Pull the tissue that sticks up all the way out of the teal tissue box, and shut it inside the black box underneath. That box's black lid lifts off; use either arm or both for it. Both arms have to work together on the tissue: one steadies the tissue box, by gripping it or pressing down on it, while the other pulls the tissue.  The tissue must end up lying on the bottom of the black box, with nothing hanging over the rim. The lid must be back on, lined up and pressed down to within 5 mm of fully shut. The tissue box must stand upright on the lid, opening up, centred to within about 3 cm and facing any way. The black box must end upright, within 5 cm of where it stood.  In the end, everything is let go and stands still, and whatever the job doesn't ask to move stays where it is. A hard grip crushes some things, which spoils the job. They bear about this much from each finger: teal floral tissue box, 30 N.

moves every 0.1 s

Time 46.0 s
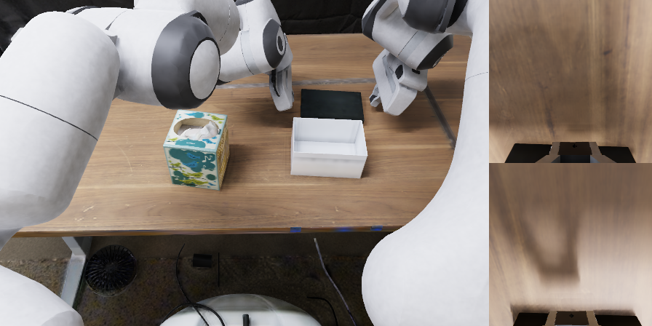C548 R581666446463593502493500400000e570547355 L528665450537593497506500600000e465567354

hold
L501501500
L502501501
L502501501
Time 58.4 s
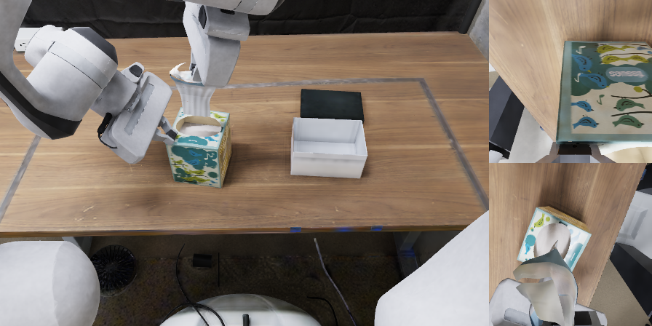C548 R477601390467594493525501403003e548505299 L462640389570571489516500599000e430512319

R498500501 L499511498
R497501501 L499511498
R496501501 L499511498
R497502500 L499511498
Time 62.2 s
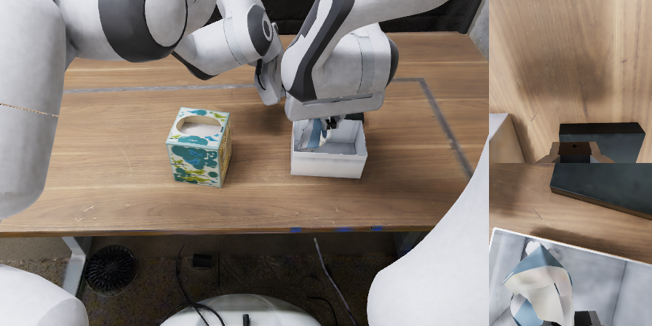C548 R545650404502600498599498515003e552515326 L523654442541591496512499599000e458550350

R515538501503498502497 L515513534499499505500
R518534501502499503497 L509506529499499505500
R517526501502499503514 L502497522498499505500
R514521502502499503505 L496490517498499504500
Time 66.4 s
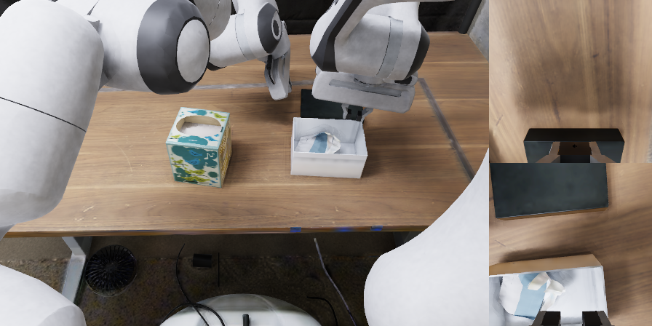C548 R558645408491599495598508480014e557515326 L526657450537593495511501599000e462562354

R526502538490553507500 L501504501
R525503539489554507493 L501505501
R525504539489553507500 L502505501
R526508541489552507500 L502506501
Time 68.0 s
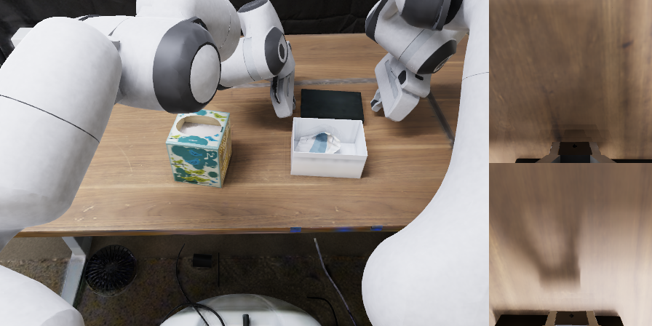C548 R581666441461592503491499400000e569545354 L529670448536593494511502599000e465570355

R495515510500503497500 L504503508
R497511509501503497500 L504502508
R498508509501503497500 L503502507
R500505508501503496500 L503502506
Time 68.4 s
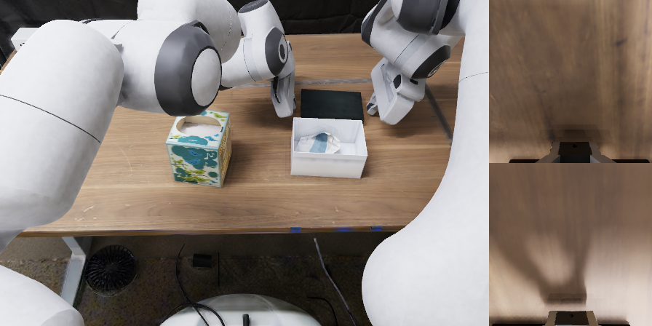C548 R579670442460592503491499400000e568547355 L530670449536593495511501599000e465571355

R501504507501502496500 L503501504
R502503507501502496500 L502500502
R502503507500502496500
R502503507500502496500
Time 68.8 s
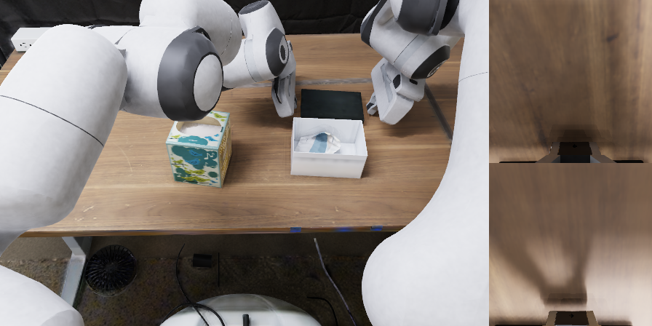C548 R579670443461592504490499401000e568548355 L531671450537593496511500599000e466573355

R501503505500502497500 L499499498
R500503503 L499499498
L499499498
hold
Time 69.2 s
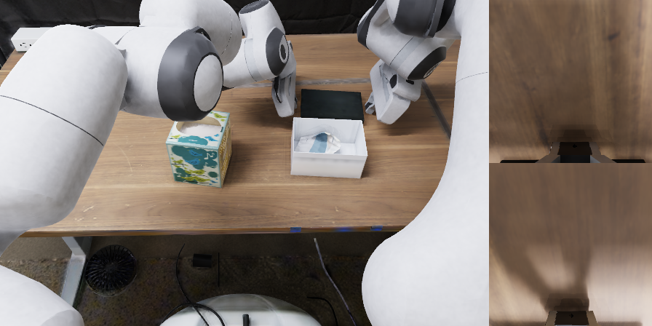C548 R579671444462592505488500401000e568549356 L531671450537593496511500599000e466573355

R503499499
R503499499
R502499499
hold
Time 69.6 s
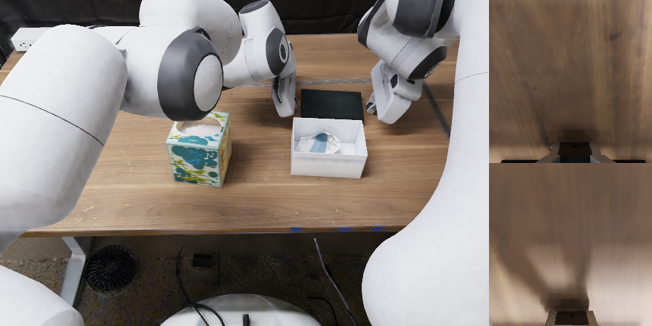C548 R580671444463593505488500401000e568549356 L531671450537593495511501599000e466573355

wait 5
R499500499 L500500499
R498500499 L501500499
R494501499 L505501499
R490502500 L509502498
R487502500 L513502498
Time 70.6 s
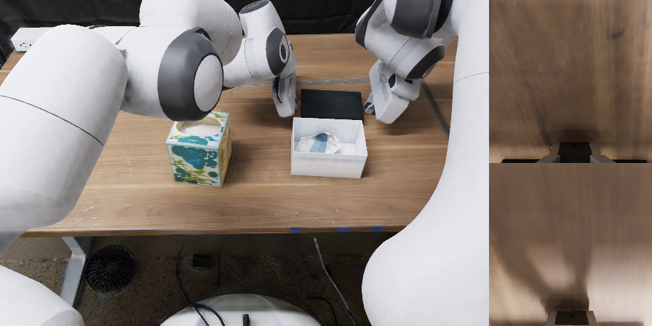C548 R578671444463593504489500401000e567549356 L531671450537593495511501599000e466573355

R486502500 L517502499
R488502500 L516502500
R490501500 L514504501
R490501500 L514504500
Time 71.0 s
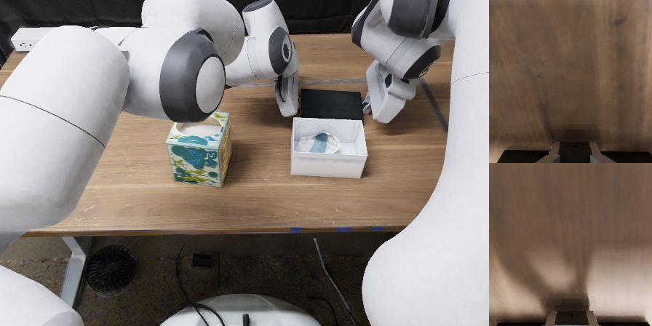C548 R577671445464593504488499401000e566549356 L532670449537593494511502599000e466574355

R489501500 L514504500
R489500500 L514502500
R489498500 L514500500
R490491500 L514493500
R491484499 L514485499
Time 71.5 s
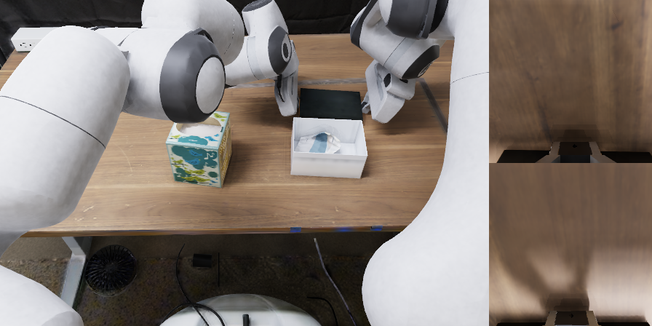C548 R576671445464593504488500401000e566548356 L532670450536593495511502599000e466573355

R492472496 L514473496
R492461492499499502500 L513462491500500500500
R489449483497499504500 L510450482498499501500
R486442475495498506500 L507442473496499502500
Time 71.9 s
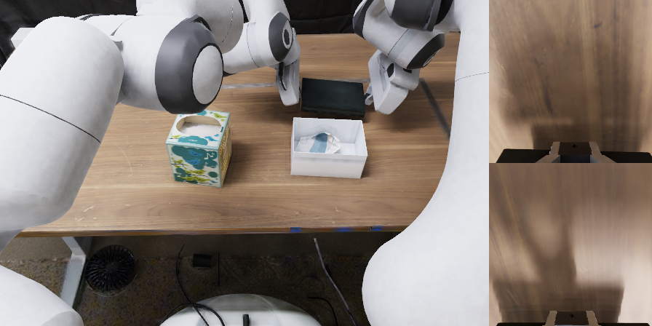C548 R577663445464593504488500401000e565543353 L533660450536593495510502600000e466567354

R484442464494498507500 L505443462495499503500
R482445457493497507500 L503446454494499503500
R481457444493497507500 L502459441494499503500
R480467435493498507500 L501470431495499503500
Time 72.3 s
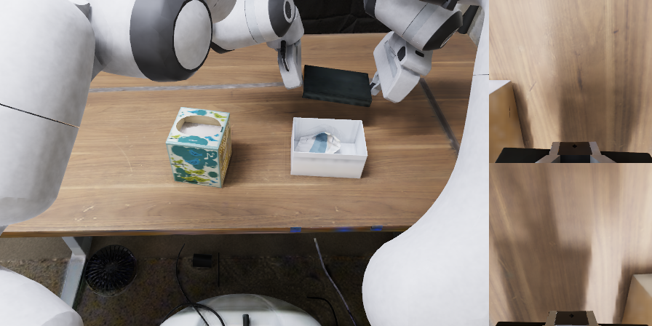C548 R575650436460592499489494401000e565532346 L531645442534594490509508599000e464551349

R480475429494498506500 L501480424495499503500
R481479427494497506500 L501484422496499502500
R480483433496497506500 L500490428
R480486440498497505500 L500495435
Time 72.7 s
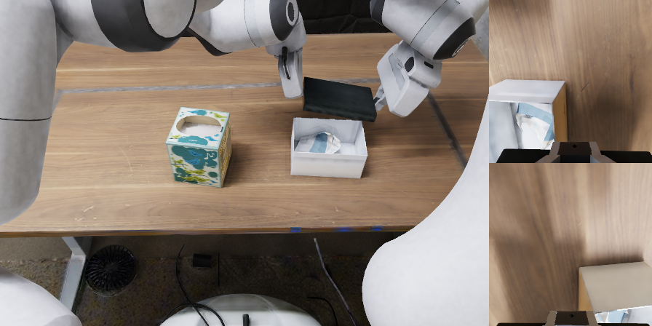C548 R573647419457590493489487401000e565524337 L529641424529594484509514599000e462537341

R479491448500497504500 L499500444501497498500
R479494455501497503500 L499504450502498498500
R481495465502498503500 L501504460502498497500
R483495473503499503500 L503503469503499497500
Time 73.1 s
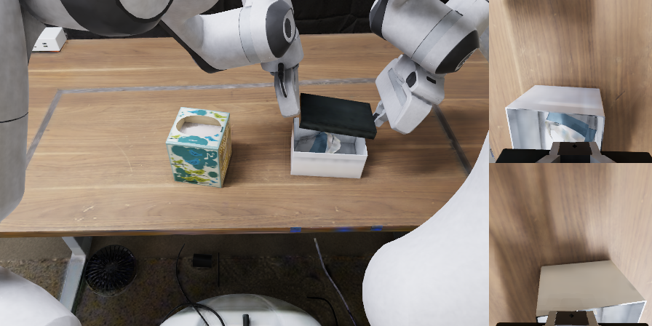C548 R570647407456589490491484402000e564519332 L526642413529594483507516598000e461530335

R486494483504499503500 L506501479503499497500
R489493490504499503500 L508499487503500497500
R490492495504499502500 L510498491503500496500
R491492497504500502500 L511498494504500496500
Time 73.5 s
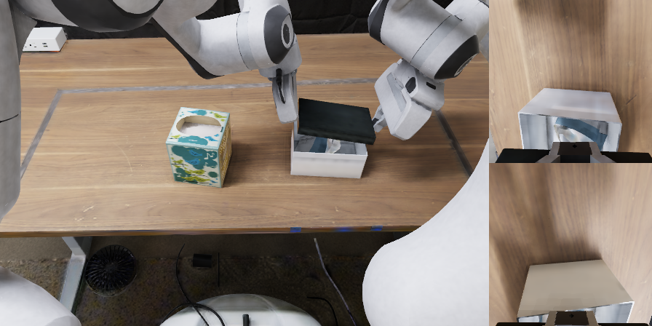C548 R569648404456589490491485402000e563518330 L525643409529594483506516598000e460528333

R491492498504500502500 L511498495504500496500
R491493498503500503500 L512499495503501496500
R491493498503499503500 L511499495503501497500
R491495498502499503500 L511499495
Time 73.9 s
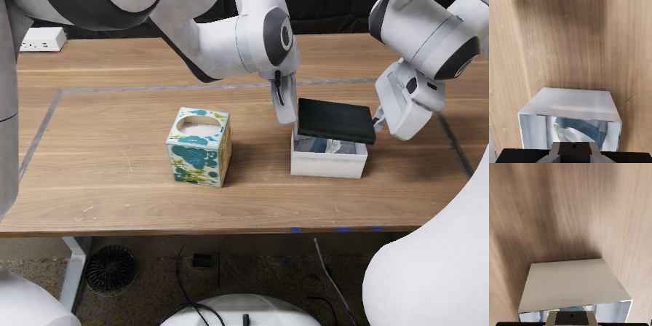C548 R569647403456590492491487401000e563517329 L525643408530594485507514599000e460527333

R492496499 L512499496
R492496499 L512499497
R492496499 L512499497
R492496500 L512499497
R492496500 L512499497
R492496500 L512499497
R492497500 L512499497
R492497500 L512499497
R492497500 L512499497
R492497500 L512499497
R493499500 L513501498
R493501501 L513503498
R495507503 L515508499501499499500
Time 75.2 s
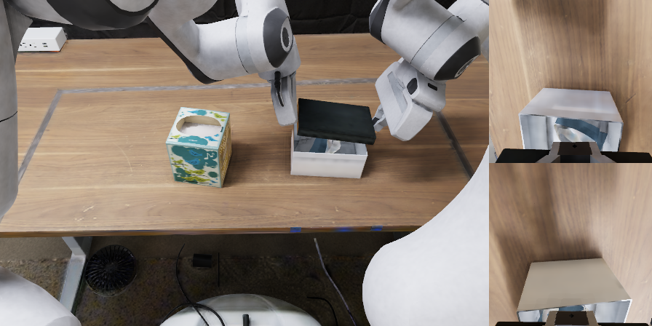C548 R568647403456589493492488401000e563517329 L525643408530594485507513599000e460527332

R496512504500498503500 L516513500
R497516505500498503500 L516517501
R497519506500498503500 L517519501500498499500
R493516505500498503500 L513517500
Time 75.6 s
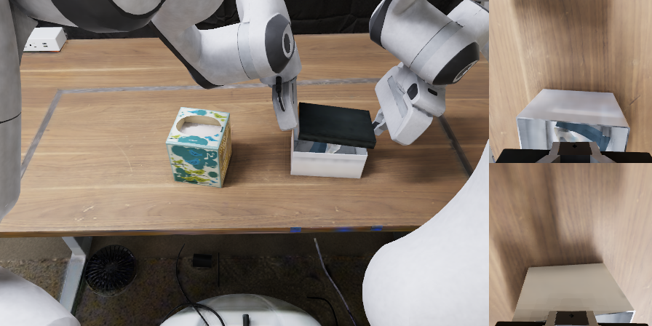C548 R569650403456589492493488401000e563518330 L525645407530594485507514599000e460528333

R489512503500498503500 L509513498
R485507501500499503500 L505508496
R482504499 L502505495
R480503496 L500503493
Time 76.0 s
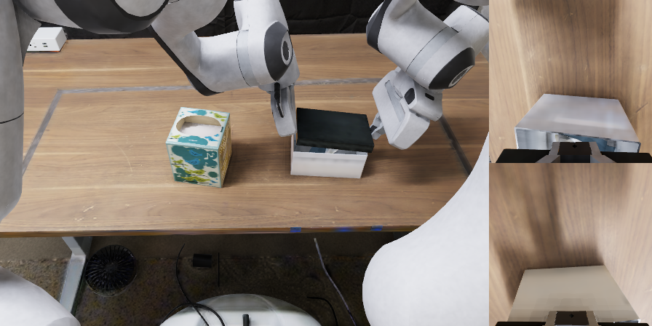C548 R568652402455589492493488401000e563519331 L524648406529594485505514599000e461528333

R478502493 L499501491
R480501494502499501500 L500501492503500497500
R482500495503499500500 L502501493504500496500
R484500496505499498500 L504503495506500494500
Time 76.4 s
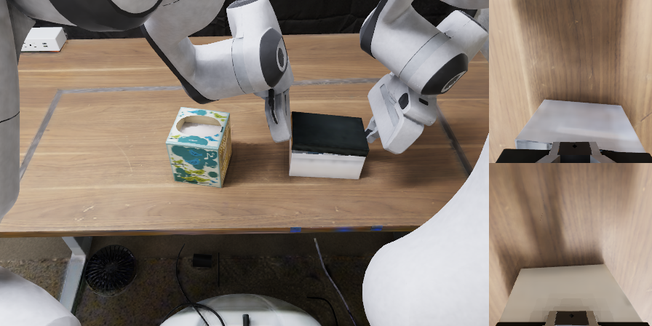C548 R565653401456590493493489401000e563518331 L521650404531594487505512599000e460527333

R486500497505499497500 L506505496506500493500
R487501497506499497500 L507507496507500493500
R488502498506499497500 L507507497506501493500
R489503499505499498500 L509508499506501494500
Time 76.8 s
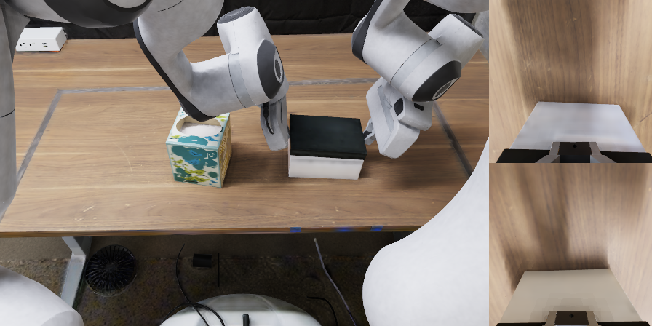C548 R565654401460592498493495400000e562518330 L521652403535593493505506600000e459527333

R491505500504499498500 L511510501505501494500
R493506502503499499500 L513512503504501495500
R495508503 L514514504503501496500
R496509504 L514514505501501497500
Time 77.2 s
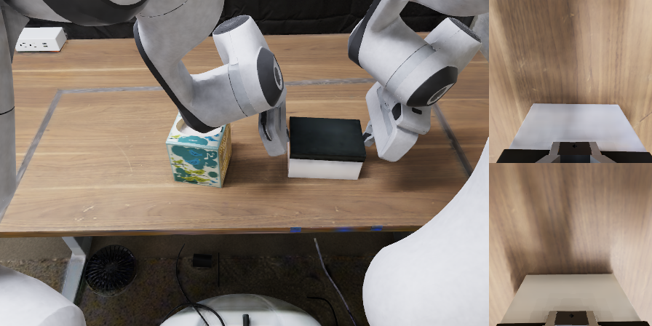C548 R565655400463593502493499400000e561518330 L521654403538592497505502600000e458528334

R497511504 L514513506
R499510504 L512509506
R501509504 L509507508
R507506504 L503505508
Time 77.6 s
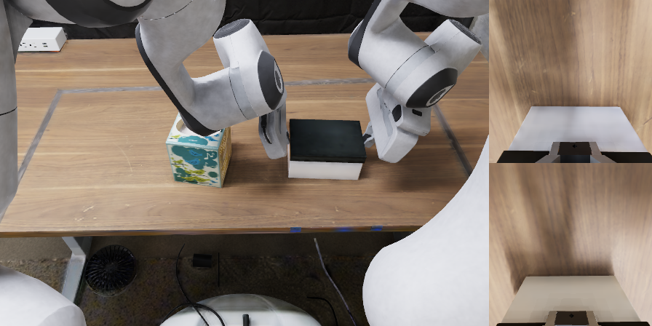C548 R565656400463593502493499400000e561518330 L521655403538592496505502600000e458529335

R513505503 L497504508
R516497502500500501500 L492496508
R519488501 L487488508
R519477500500501500500 L485477507501502498500
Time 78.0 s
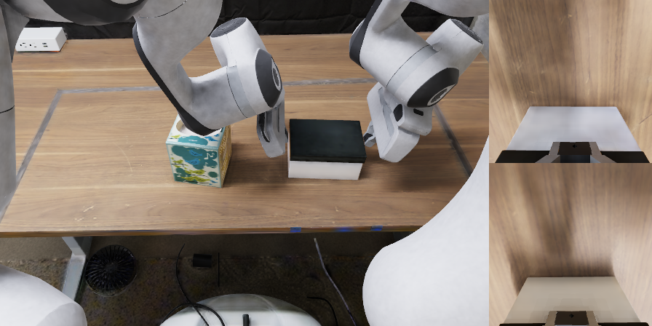C548 R566655401463593503493500400000e561517329 L520654404539592497505501600000e457528335

R517466498500502500500 L484468504501503498500
R514466495 L485468500499503499500
R511470493 L486472497499503499500
R510480492 L488482496
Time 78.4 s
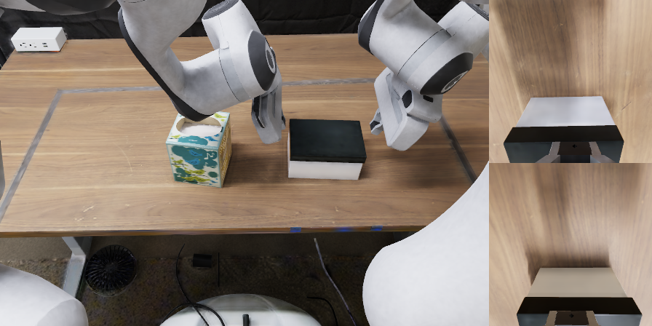C548 R567646401463593505492502400000e562514324 L518646405541591498507499600000e455524331

R509490493 L489492496
R510496494 L490498497
R510499495 L491500498
R510499496 L491500499
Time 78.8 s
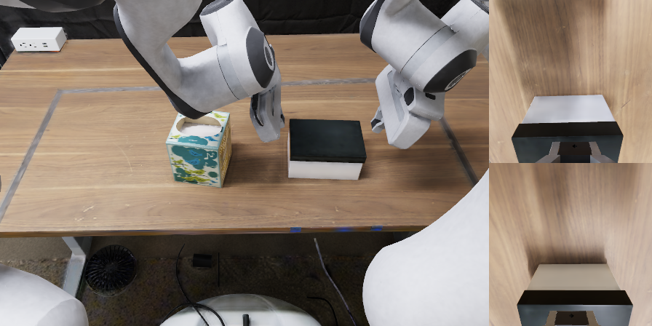C548 R567645400463593505492502400000e562513322 L518644405540591498507499600000e454523330

R510499497 L491500499
R509499498 L492499500
R506498500 L495499500
R503498501 L498499499
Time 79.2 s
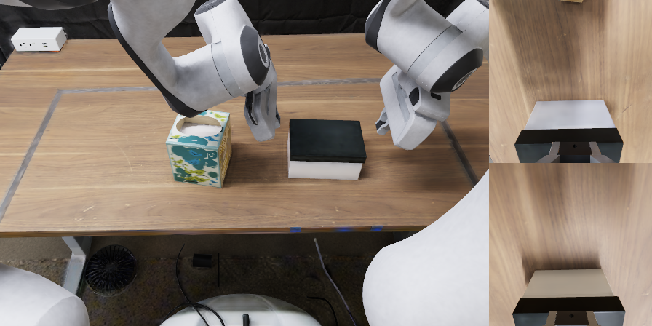C548 R570645399464593503491500400000e562512321 L515644405541591497508500600000e453522330

R501499502
R500500502
R501500502
hold
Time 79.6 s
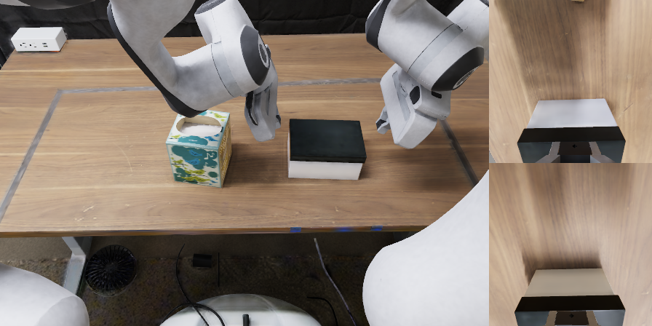C548 R570644399463593503491500400000e562512321 L516644404541591496508500600000e453522330

hold
hold
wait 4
R495499501 L495493501
R491496501 L490485502
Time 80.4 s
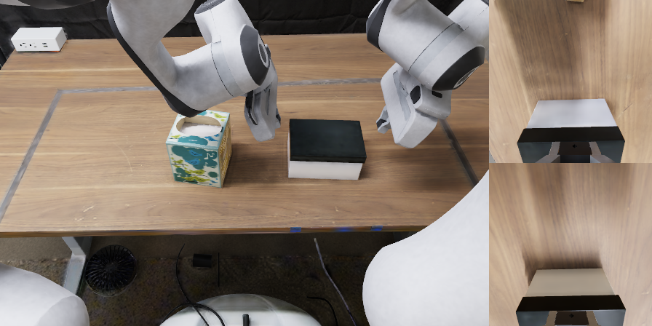C548 R570644399463593503491500400000e562512321 L515644404541591496508500600000e452521329

R479491500 L478468502
R469486500501501501500 L467453500
R455485496501502502500 L451449496499502499500
R446487492501502503500 L439450490499503497500
